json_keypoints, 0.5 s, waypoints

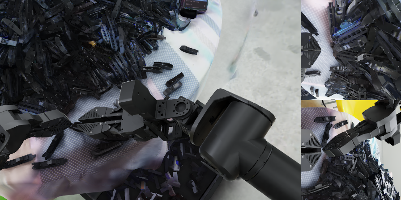R 483 207 43, 12 87 -47, 99 -14 0, 10. L 491 258 40, 44 -49 -75, 50 -56 66, 0. Camera 225 63 650, 47 -1 -89, -1 -100 0
{"right": {"points": [468.5, 102.4, 100.2, 468.6, 209.2, 43.3, 498.1, 205.0, 43.4]}, "left": {"points": [438.3, 317.8, 129.5, 496.5, 252.9, 46.4, 486.5, 264.1, 33.1]}}

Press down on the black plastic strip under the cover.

{"right": {"points": [468.5, 99.3, 86.6, 473.7, 205.2, 29.4, 493.5, 202.3, 29.4]}, "left": {"points": [436.0, 316.1, 110.7, 494.3, 250.9, 28.0, 484.4, 262.0, 14.6]}}
